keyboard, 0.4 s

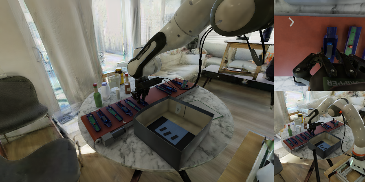R 14 449 707, -1 100 1, -79 0 -61, 37. Camera 510, -1 46 89, 100 3 0

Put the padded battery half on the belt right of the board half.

> x37
